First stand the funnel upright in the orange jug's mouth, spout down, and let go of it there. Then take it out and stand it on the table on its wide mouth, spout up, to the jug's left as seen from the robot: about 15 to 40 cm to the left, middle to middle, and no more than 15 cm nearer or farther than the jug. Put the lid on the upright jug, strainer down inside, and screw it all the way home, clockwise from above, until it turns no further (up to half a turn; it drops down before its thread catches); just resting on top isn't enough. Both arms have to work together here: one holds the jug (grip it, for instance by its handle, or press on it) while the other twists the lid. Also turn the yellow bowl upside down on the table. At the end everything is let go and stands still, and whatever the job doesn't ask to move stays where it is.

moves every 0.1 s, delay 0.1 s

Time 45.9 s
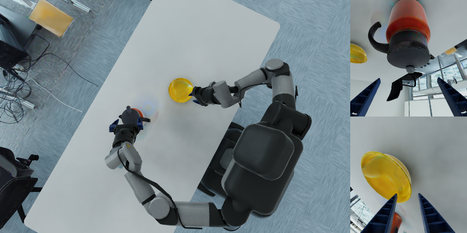C584 R518846309452587513561544434039e612779325 L435809274495582558400500492101e482745183

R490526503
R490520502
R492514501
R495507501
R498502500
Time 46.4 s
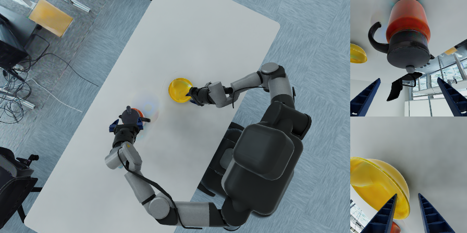C584 R514856310453587513561543434039e610783323 L435809274495582558400500492101e482745183

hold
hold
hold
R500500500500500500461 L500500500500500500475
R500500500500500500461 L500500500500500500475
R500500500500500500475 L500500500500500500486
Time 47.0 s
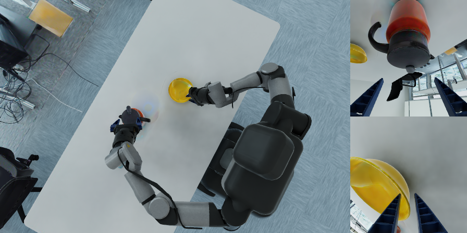C584 R514856311453587513561543434015e609783322 L435809274495582558400500492084e482745183

R500500500500500500495
hold
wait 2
R500491500
R500481500
R497465501498500501496
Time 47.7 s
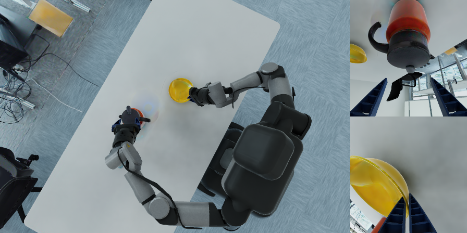C584 R514854310453588512562542434004e609782323 L435809274495582558400500492077e482745183

R495455500495501502496
R491458497485504504496
R489467493477506505496
R489475495472508505496
R489481494469508505496
